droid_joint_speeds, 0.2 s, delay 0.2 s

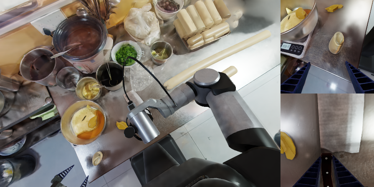R joints -62 -35 75 -117 -55 89 4, 239 -54 17, 9 0 -100, -1 -100 0, 27. L joints 58 117 -13 -118 48 -36 105, 189 316 80, 38 -62 -68, -91 -38 -17, 84. Camera 230 -40 772, 20 -12 -97, -51 -86 0

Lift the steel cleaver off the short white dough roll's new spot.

[-0.08, -0.08, -0.42, 0.01, -0.38, 0.25, 0.57, 1.00, 0.00, 0.00, 0.00, 0.00, 0.00, 0.00, 0.00, 0.18]
